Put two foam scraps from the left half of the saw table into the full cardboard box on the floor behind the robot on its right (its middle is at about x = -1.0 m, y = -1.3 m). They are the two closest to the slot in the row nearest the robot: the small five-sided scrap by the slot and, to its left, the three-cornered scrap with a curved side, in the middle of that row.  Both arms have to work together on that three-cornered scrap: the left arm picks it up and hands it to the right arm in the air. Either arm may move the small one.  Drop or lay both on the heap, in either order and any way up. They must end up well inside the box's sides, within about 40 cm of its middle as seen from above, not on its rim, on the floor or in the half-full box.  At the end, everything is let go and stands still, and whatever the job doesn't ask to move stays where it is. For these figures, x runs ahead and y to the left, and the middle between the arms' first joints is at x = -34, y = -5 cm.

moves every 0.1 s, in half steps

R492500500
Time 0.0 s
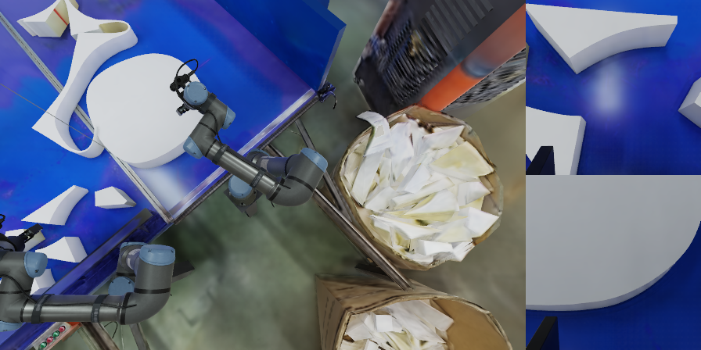C575 R418766399469588536574499567087 L268769257471590534573498568087

R466498499499494498500
R431496499496486495500
R391494497495478491500
R355500489493474490500
R320510476492468486500
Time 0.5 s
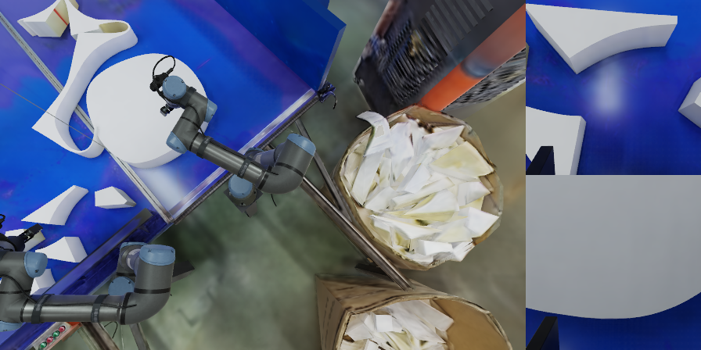C575 R396766398469591529564497577087 L268769257471590534573498568087

R294520460491464484500
R270536441491460482500
R257554417491458482500
R247574391492456481500
R250592365492454479500
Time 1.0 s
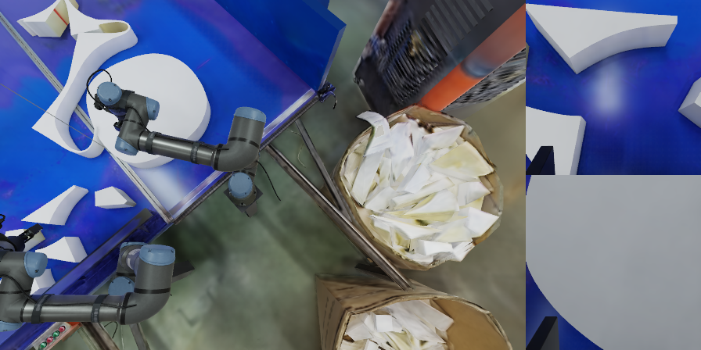C575 R343777380476596513536496593087 L268769257471590534573498568087

R258612342494454479500
R275630322494454479500
R364590379496472487500
R379594373497472488500
R382612353496470487500
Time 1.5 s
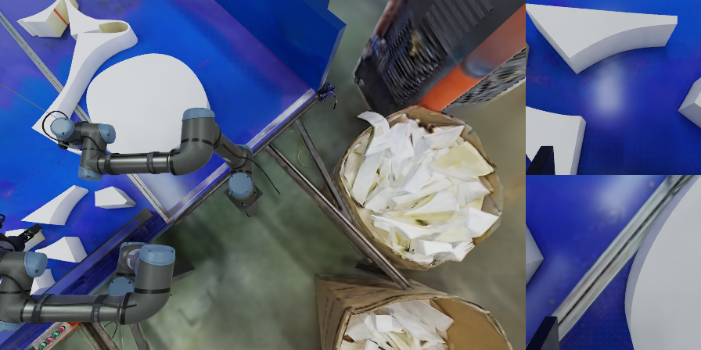C575 R303801348487599504508497600087 L268769257471590534573498568087

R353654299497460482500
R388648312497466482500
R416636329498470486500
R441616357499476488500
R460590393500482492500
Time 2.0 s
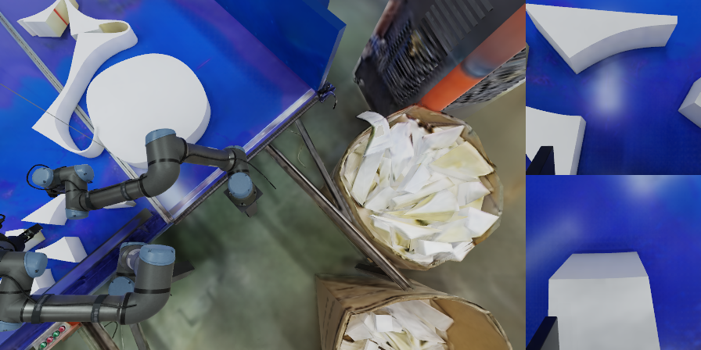C575 R282830311498600500484500599087 L268769257471590534573498568087

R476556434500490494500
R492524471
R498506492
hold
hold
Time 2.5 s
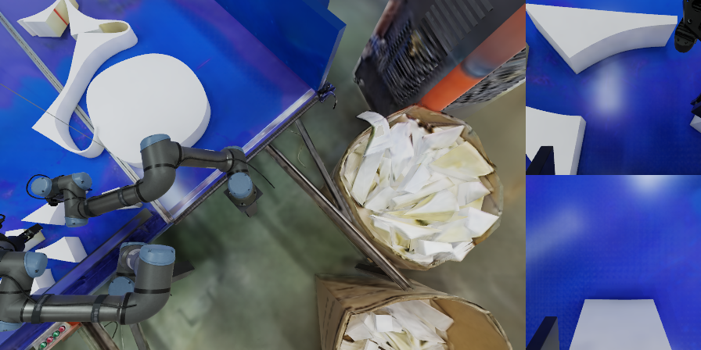C575 R279837303500600500480500598087 L268769257471590534573498568087

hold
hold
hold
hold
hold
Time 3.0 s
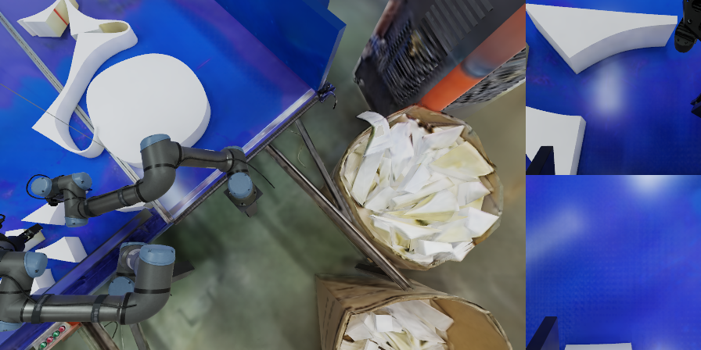C575 R279837303500600500480500598087 L268769257471590534573498568087

hold
hold
R513498496
R546496486500496500500
R589494478500492500500
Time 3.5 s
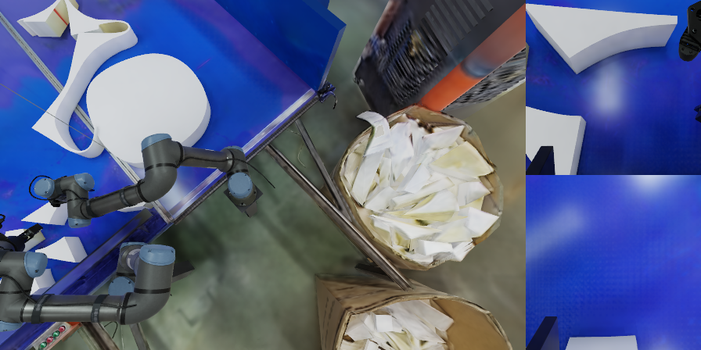C575 R284837301501600500479500598087 L268769257471590534573498568087

R617492474501488502500
R621496479501490502500
R588498487501492502500
R543496496
R510496499
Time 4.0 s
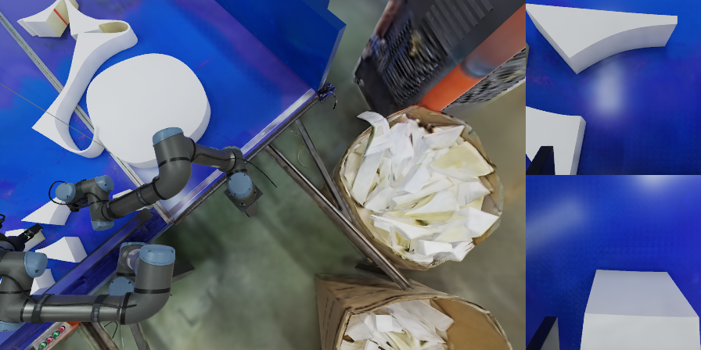C575 R303837298500600500473500596087 L268769257471590534573498568087

R500496500
R500496500
R500496500
R500496500
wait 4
L491506497499496498500
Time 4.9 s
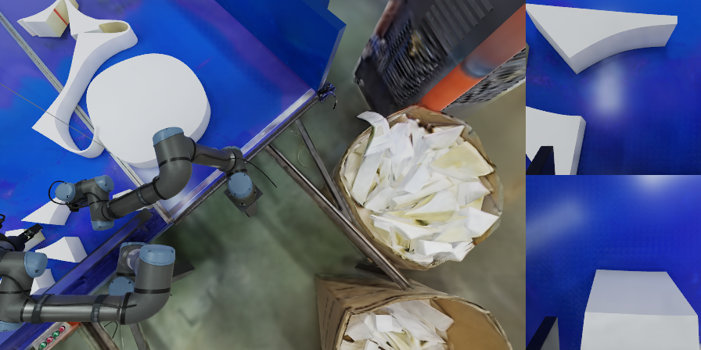C575 R303837298500600500473500596087 L268769257471590533573498568087

L466524489500488492500
L431554479497474482500
L401586469495460474500
L382614460491450469500
L374638454490442467500
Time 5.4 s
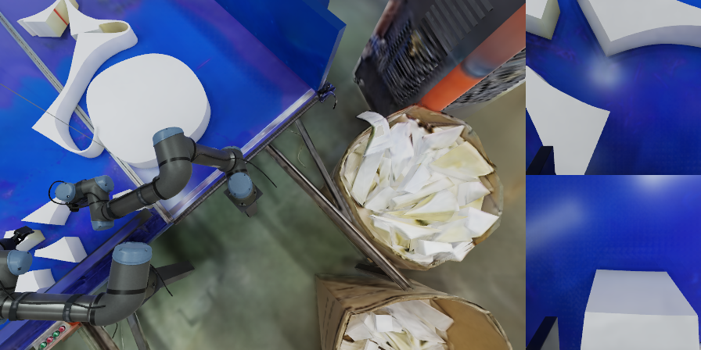C575 R303837298500600500473500596087 L249786251479595523551490585087

L376660447488438466500
L386672444487436469500
L403674445483440472500
L422666448484446473500
L443648454484454480500
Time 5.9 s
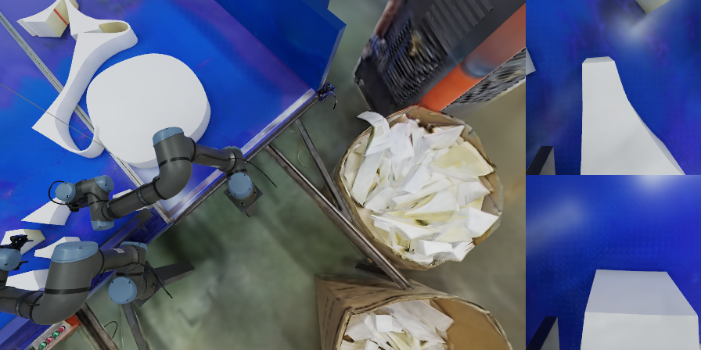C575 R303837298500600500473500596087 L226824239495600505505495600087

L460618464487464485500
L477574478491476492500
L491534490496490495500
L497508497
hold
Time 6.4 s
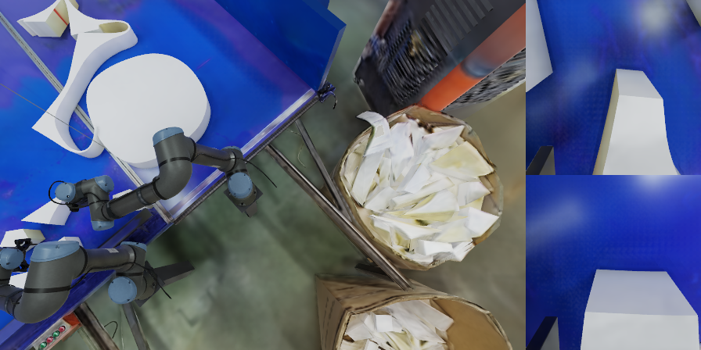C575 R303837298500600500473500596087 L222836235500600500491500600087

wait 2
R501512504500502500500 L499512502
R500522506 L498522507
R500530508 L495532510
R498534509499504498500 L495532512
R500528508 L496524507
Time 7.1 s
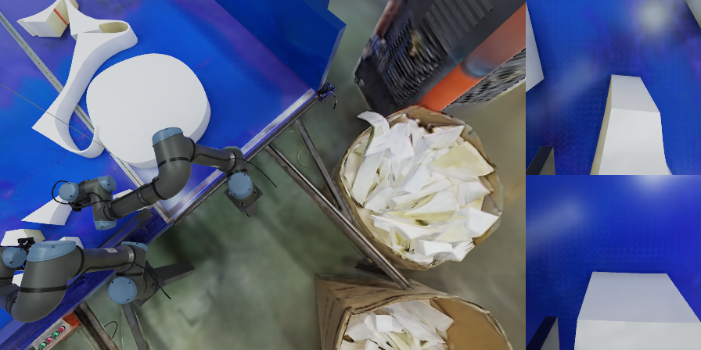C575 R303841299500600500474500597087 L221841236500600500491500600087

R499528504 L499524504
R499530502 L501528502
R499538502 L502534501
R499530502 L502526501
R507528504 L502524499
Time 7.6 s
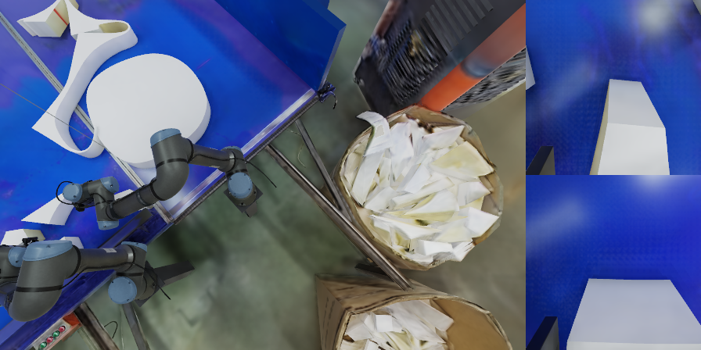C575 R303847299500600500475500597087 L221847237500600500491500600087

R514526504 L500524500
R521532506 L500528500
R516524506 L500524500
R509514503501500502460 L501516502500502500460
R502504501501500502460 L501506502500502500460
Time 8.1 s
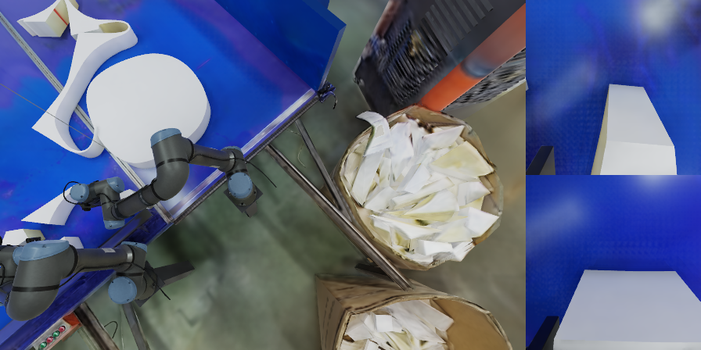C575 R307852300500600500474500597080 L221852237500600500491500600079

R500500500500500500460 L500502500500500500460
R500500500498500501460 L502500499500500500460
R500500500498500501460 L502500499500500500460
R498502501500500500460 L500500500500500500460
L500500500500500500467
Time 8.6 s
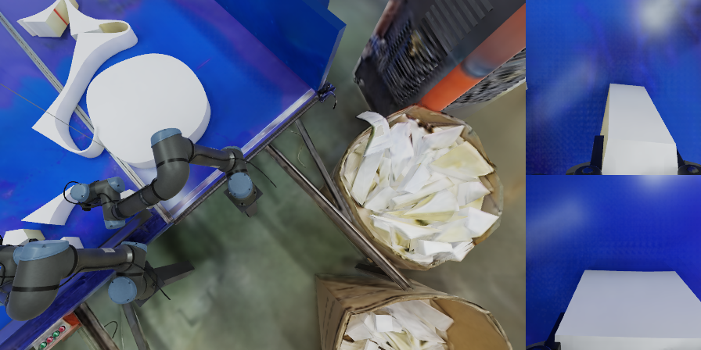C575 R307852300500600500474500597073 L221852237500600500492500600031

L500500500500500500469
L500500500500500500469
L500500500500500500469
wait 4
R500454500 L500454500
R500410500 L500410500
R498370501 L498374501
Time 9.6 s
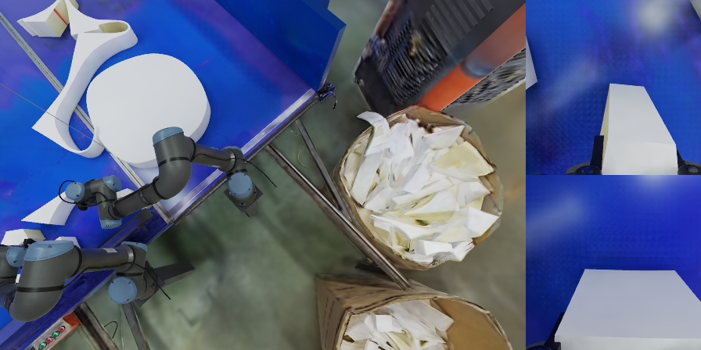C575 R307846300501600500474500597073 L221845237501600500492500600031

R498370501 L500376500
R500370500 L501376502
R501370502 L503376503
R518372520501504502490 L522378517502508499490
R534374536501510504490 L540380530501516498490
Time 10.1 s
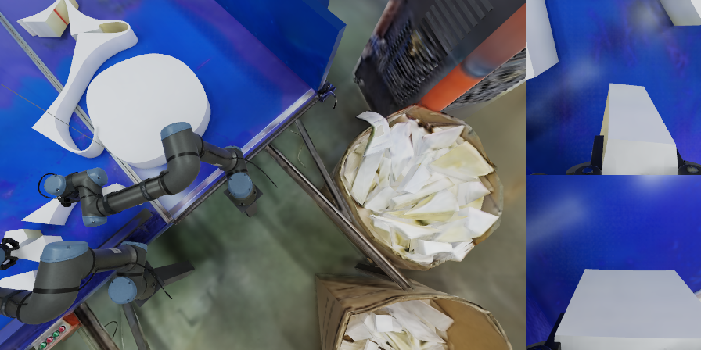C575 R309815302501600501476500597073 L223814238501600500494500600031

R545402547503518503490 L558406541505532496490
R544428543503522503490 L561432545507540494490
R544448543505524503490 L564452546508546493490
R544448543505524503490 L562452546508544493490
R544448543506524505490 L564452546508544493490
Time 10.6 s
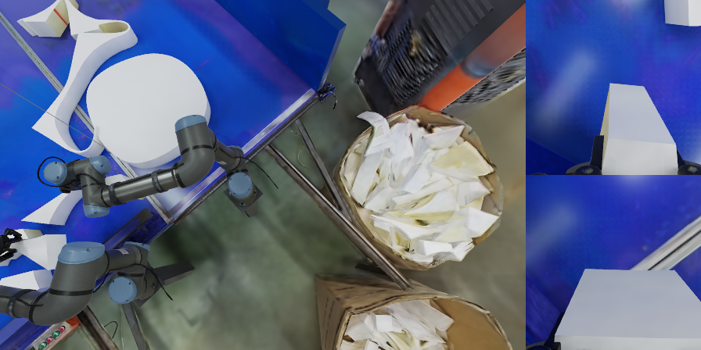C575 R319800312499600504493496600073 L237800248507600505525494597031

R544450543504524505490 L564452546508544493490
R547450545504524505490 L564452546509544495490
R545448545503524503490 L564452546511544495490
R545448545503524503490 L564450546511544495490
R545448545504524505490 L564450546511544495490
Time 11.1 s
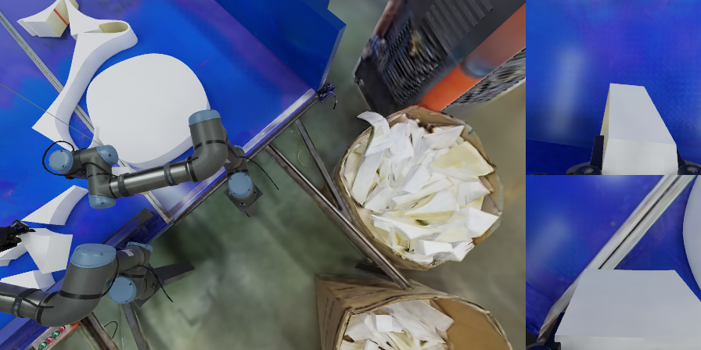C575 R328790320498600507510494599073 L250790257513599508554486583031

R545448545504524505490 L564452546512544497490
R546450543506524505490 L564452546513544496490
R544450543504524505490 L564452546514544498490
R544448543504524505490 L563452544514544498490
R547448545504524505490 L564452546514544498490
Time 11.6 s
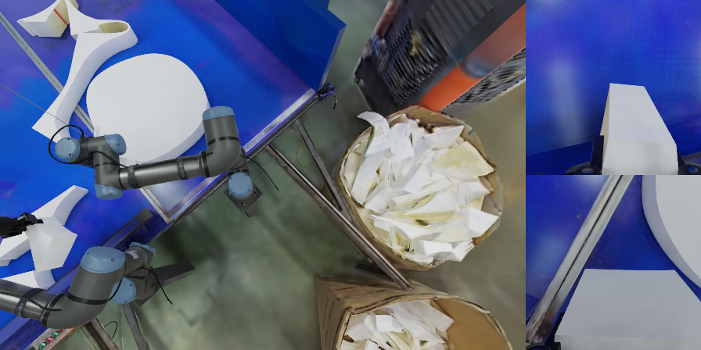C575 R339779331496599511531491595073 L266778268520597513580476555031

R547448545504524505490 L564452546516544497490
R544446543504524507490 L564450546516544497490
R544448543504524507490 L563452544516544499490
R544448543504524507490 L564450546516544499490
R547448545502524508490 L565452545518542499490
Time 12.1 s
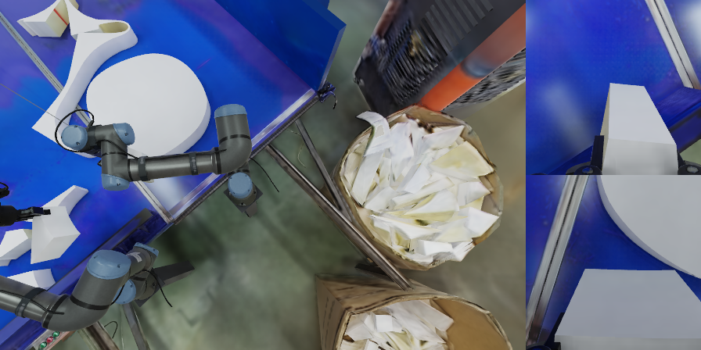C575 R348769340494599515547490588073 L279768278526595517592471524031

R545448545502524508490 L565450545518542499490
R546448543504524507490 L564452546519542501490
R544448543504524505490 L564452546519542501490
R546448543502524508490 L564454546519542501490
R545448545502524508490 L565454543519540501490
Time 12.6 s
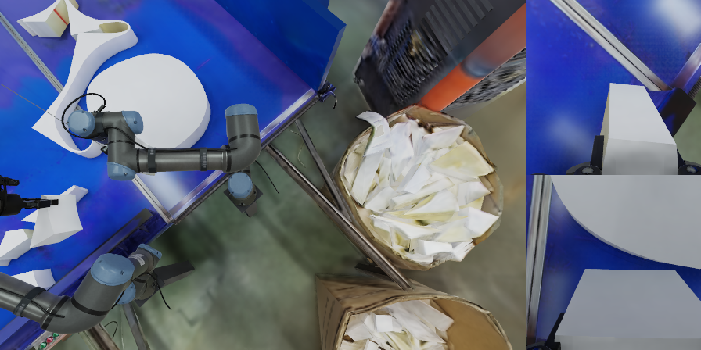C575 R359757350493598518565491576073 L295756289533592521594470485031

R547448545502524508490 L564454546521540500490
R545448545504524507490 L564452546521540502490
R546448543502524508490 L564452546521542502490
R546448543503522510490 L563452544521540502490
R546448543502522508490 L563454544523540501490
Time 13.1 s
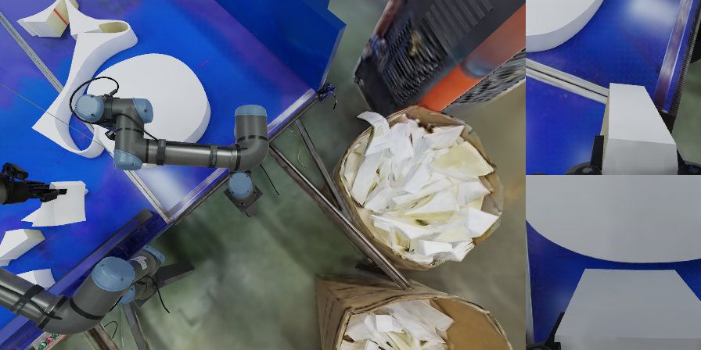C575 R368747359491597521577493564073 L308747298538589525586476454031

R547448545503524510490 L564452546524540503490
R547448545502524508490 L565452545524540503490
R548448544503524510490 L564452546524538503490
R546448543502522508490 L563454544526538503490
R546450543503524510490 L564454546526538505490
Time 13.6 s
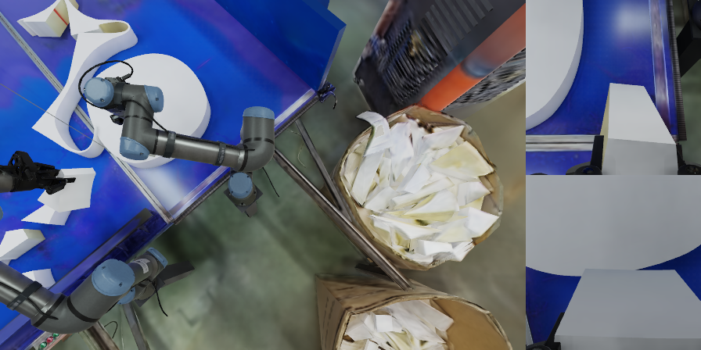C575 R379735370490596525588497547073 L324735309545585529565492425031

R546450543503524510490 L565454545526538505490
R531468528502516508490 L542470529516524504490
R516482512501506504490 L516486512506510500490
R502496501
R502496501
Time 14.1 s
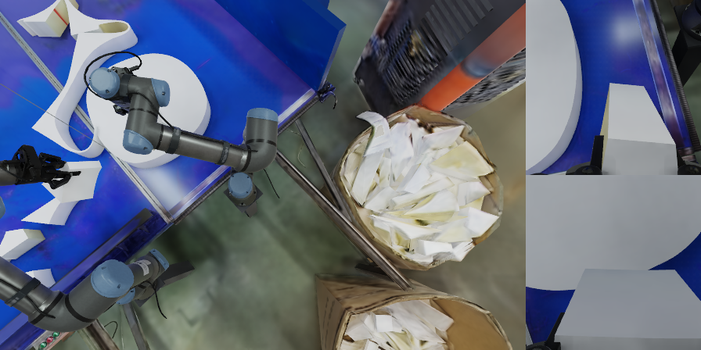C575 R384731374489596527592500539073 L330730314547583531554500416031

R502496501
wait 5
R502500506
R509502522502508499490
R518506547502516499490
R530512574504526501490
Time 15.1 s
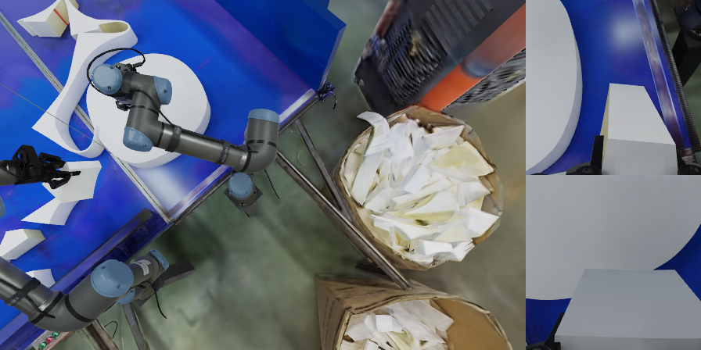C575 R386730380490595529594500533073 L330730314548582531555500416031

R546516599506532500490
R562518619508538500490
R584518636510544499490
R607522646510550499490
R634524650512556499490
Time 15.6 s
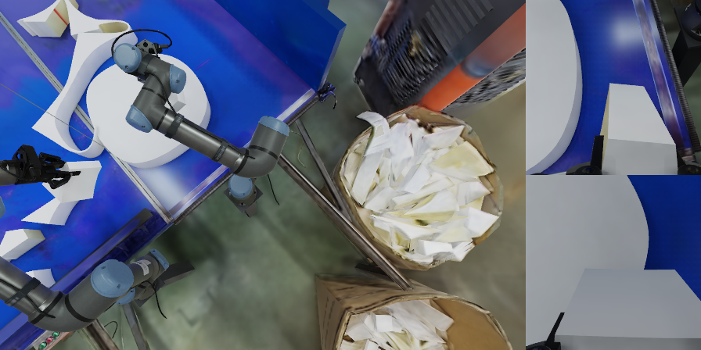C575 R402733405499593537600499505073 L330730314548582531555500416031

R659526649512560497490
R684528644512564497490
R710528632511566495490
R732528615513568494490
R750528591512568492490
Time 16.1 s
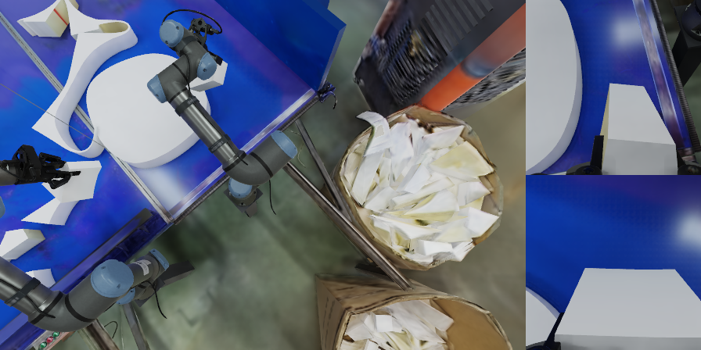C575 R451739439525588540587498451073 L330730314548582531555500416031

R763528566512568490490
R772528539510568491490
R774528511509568489490
R770526483509566489490
R758526457507562490490
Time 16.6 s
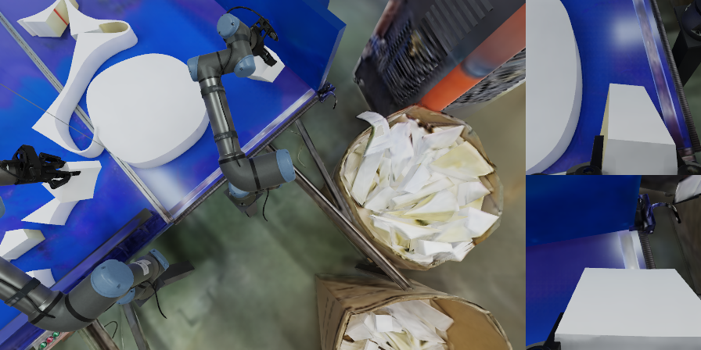C575 R507744444548583529554498416073 L330730314548582531555500416031

R740524438505558490490
R721522420503554491490
R695520413503550489490
R669518409503544491490
R638518416502536493490
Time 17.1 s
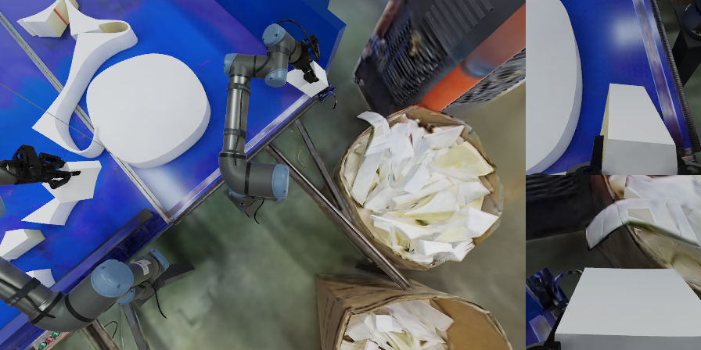C575 R559748425563577507511500401073 L330730314548582531555500416031

R610514426501530496490
R577512444501522496490
R546508466501514496490
R518506484
R505502496
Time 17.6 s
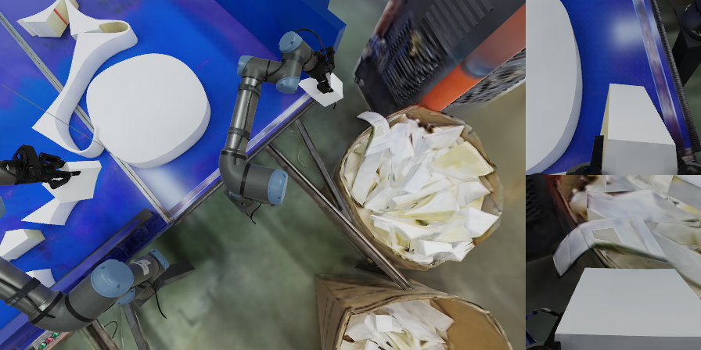C575 R573750415566575499498500400073 L330730314548582531555500416031

hold
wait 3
R506504505499500502490
R525512514497500505490
R554522528494498508490
R588536543493498512490
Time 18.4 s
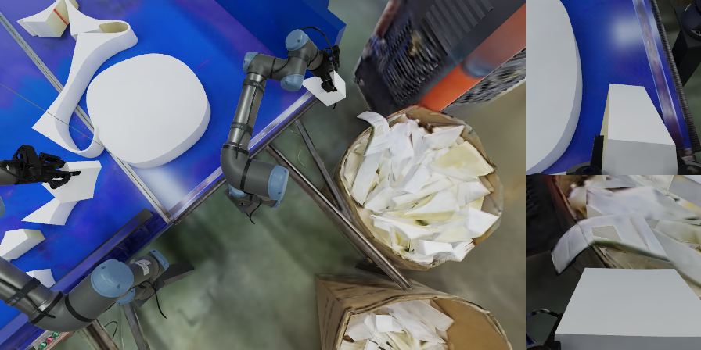C575 R577752417564577498498499400073 L330730314548582531555500416031

R621552550494498516490
R656572550495496518490
R693592539495494518490
R724614524495492518490
R752634499499490517490
